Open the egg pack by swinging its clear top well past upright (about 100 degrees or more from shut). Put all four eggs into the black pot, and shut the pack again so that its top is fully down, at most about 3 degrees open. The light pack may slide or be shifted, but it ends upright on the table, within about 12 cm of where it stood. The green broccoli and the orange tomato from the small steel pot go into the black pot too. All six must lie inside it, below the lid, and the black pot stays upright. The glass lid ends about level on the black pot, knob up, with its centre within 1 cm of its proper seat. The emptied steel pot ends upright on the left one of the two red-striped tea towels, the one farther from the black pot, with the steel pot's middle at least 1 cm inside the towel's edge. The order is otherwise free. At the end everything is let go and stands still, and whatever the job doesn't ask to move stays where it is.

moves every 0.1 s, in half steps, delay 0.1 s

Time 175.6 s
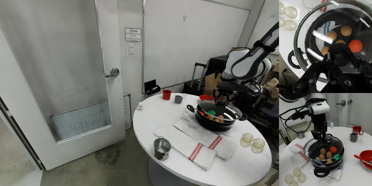C526 R638602414502600499418502557046e663449345

R495484517
R498488510
R501492503
R502496496
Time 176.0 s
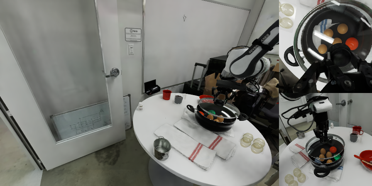C526 R638600417500600501418500557046e664449345

R500496494
R499498491
R500496494
R502496496
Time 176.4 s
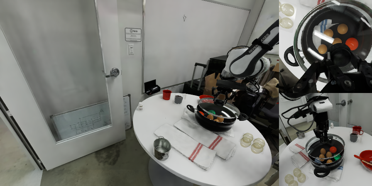C526 R637601416500600500417500556046e664449345

R501496498
R501496498
R501504498499502497490
R499514497496502494490
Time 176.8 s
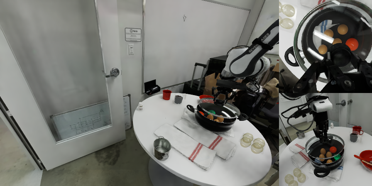C526 R637600416500600499417501557046e664449345

R498518499496500494490
R495526502497500492490
R495534507498502490490
R497540507496502488490
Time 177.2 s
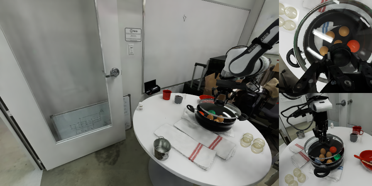C526 R637601414501600496417503556046e663449345

R501542509498502488490
R504540512501502492490
R505536515503502493490
R504532517503502493490
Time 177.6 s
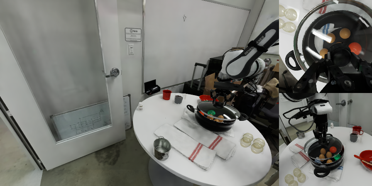C526 R636604414503600494417506556046e662452346

R501530518504502495490
R499528517506502496490
R500528515507502499490
R501526513508502501490
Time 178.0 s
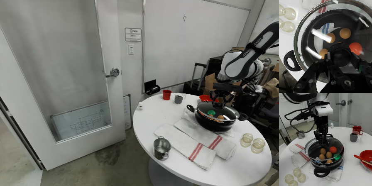C526 R636606414503600494417506556046e661453347

R504528512510502502490
R504528510509502504490
R505528504508502506490
R506526502508502506490
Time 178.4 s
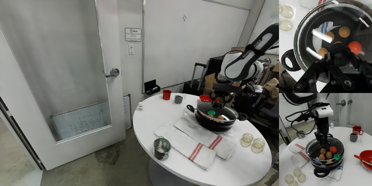C526 R636607416502600496418504557046e661454348

R504524500507500505490
R504522500506500502490
R502520501506498502490
R499518502506498502490
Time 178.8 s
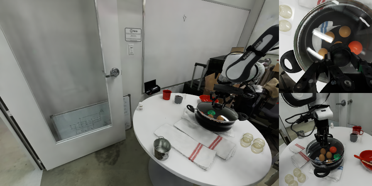C526 R637608415501600497418502557046e662454348

R499518502
R501518503
R501518503
R502516501
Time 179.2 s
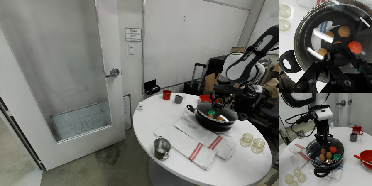C526 R637609416500600498418501557046e662454349

R502512501
R499508497
R499506497
R499506497
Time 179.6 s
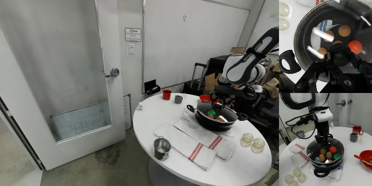C526 R637610416500600500418500557046e662455349

R499504497
R499504497
R499504497
R499504497
R499504497
R499504497
R499502497
R499502497
R499502497
R499498497
R500492500
R501492503
R503492503
R503492503
R502494505501500498490
R503496503
R501496503502500496490
R501498503502500494490
R501500503502500494490
R500500500503500493490
R500502500505502493490
R500502500505502493490
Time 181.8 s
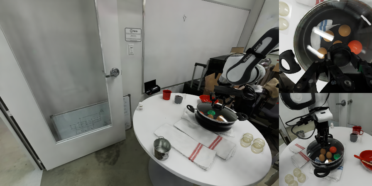C526 R637610416500600500417500556046e662455349

R500504500502502494490
R501504498502502494490
hold
hold
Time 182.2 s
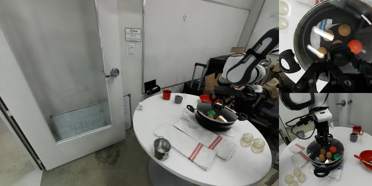C526 R637610416501600501417500556046e662455349

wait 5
R501496498496502500490
R501490498489502506490
R501486498488502508490
R502484501486502507490
R506484502488500504490
R507484505490500502490
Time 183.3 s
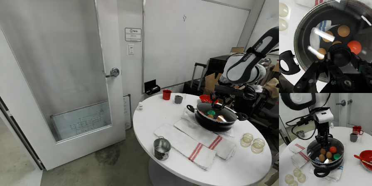C526 R637610416497600498418498557046e664455350

R508486508493500501490
R509486510494500500490
R509488510497500497490
R509490510
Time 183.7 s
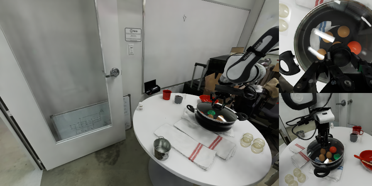C526 R637610416496600497418498557046e665455351

R508494508500500496490
R508496508500500494490
R506498507503500493490
R505500504504500491490
R505500504504502491490
R506500502503502493490
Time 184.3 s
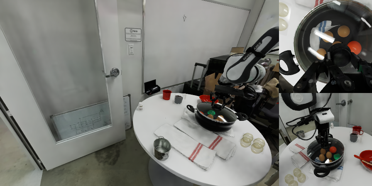C526 R637610416497600498417498556046e664456351

R505498504503502493490
R507496505502502494490
R507496505502502494490
R507496505502502494490
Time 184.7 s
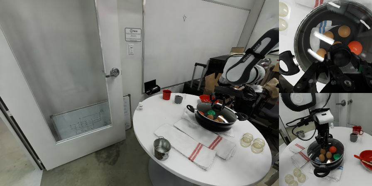C526 R637611416498600499417499556046e663456350

R507496505502502494490
R507496505502502494490
R507496505
R507494505
R507496505
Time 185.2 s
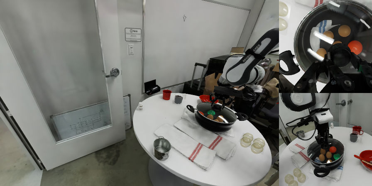C526 R637611416499600500417500556046e662456350

R507496503
R507496503
R507496503
R506496502
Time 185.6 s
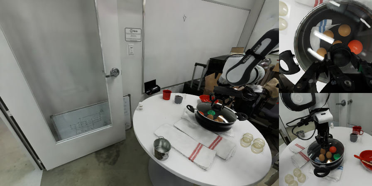C526 R637611417500600500418500557046e662456350

R504496502
R502496501
R502496501
R502496501
R502496501
R502496501
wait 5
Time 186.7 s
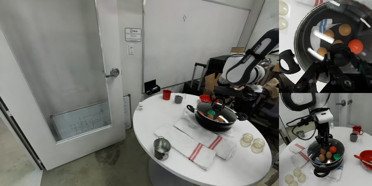C526 R637611417500600500418500557046e662456350

hold
hold
R500498500500500500517
R500498500500500500517
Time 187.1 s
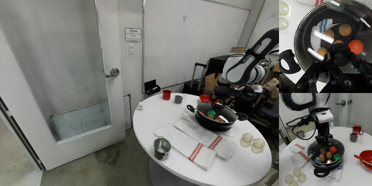C526 R637611417500600500418501557046e662456350

R500498500500500500517
R496500498500500500510
R492506492
R491510490
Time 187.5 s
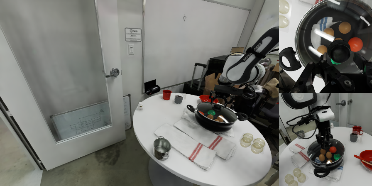C526 R638609418501600500418500557063e662455349

R493512491
R492512492
R493510495
R494508498
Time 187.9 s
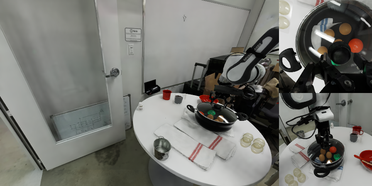C526 R638610417501600499418501557063e662455349

R497506501
R498504504
R498480506
R498458506
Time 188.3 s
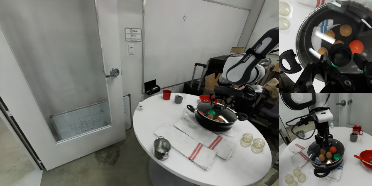C526 R638610416501600499417501556063e662455349

R474436489
R454420470
R436438447
R431460432
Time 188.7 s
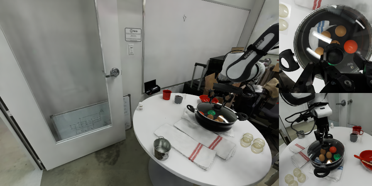C526 R629603414499600501417499556063e660452345

R436482430
R441496434
R441502438
R443502446
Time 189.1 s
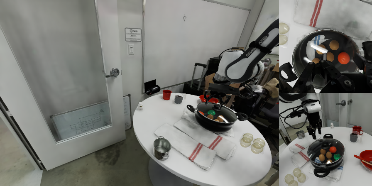C526 R619603404500600499417500556063e656450341

R439504448501502498474
R437506450501502498474
R437508454503502499477
R435512453502502501486
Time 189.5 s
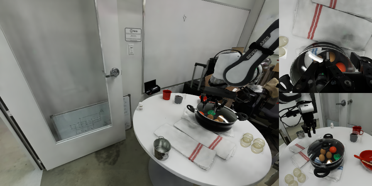C526 R608604395500600499417501556041e650450337

R432514454502502501495
R431514458
R426516458
R419516460
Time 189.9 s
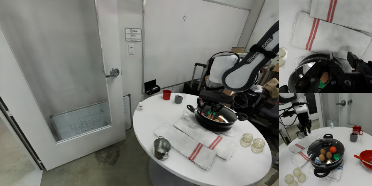C526 R597606386501600498417501555036e645452333

R421518460
R419518460
R417518459
R419518460
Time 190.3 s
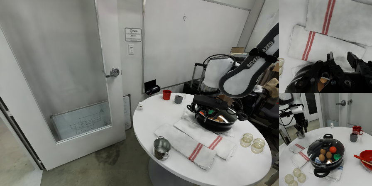C526 R587608378500600499417501555036e640454329

R419518460
R418518457
R422518459
R420518458
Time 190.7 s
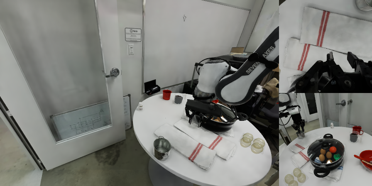C526 R575610371499600500417499555036e634457325

R419518455
R421518456
R421518456
R419520455
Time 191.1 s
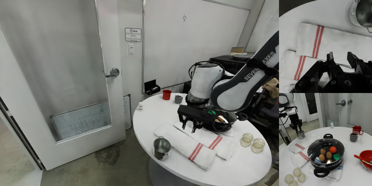C526 R564612362499600500417499555036e629461321

R421520456
R421520456
R426518460
R431516467
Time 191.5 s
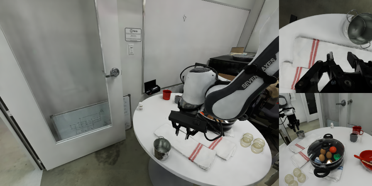C526 R552614353499600500417499555036e625466317

R442514473
R460512487
R470518494
R477520497
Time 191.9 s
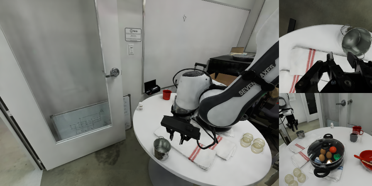C526 R546616350499600500417499555036e622469315

R480522496
R482522497
R483520495
R483518495
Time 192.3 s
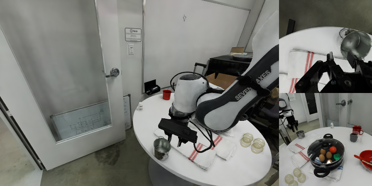C526 R544619349499600500417499556036e621472314

R484514496
R487514499
R491514501
R493510501
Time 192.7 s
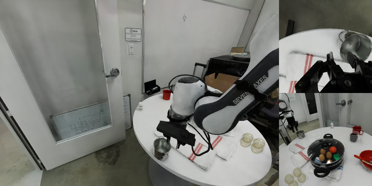C526 R543621348499600500417499556036e620474314

R495508502
R495504502
R495502502
R495500502
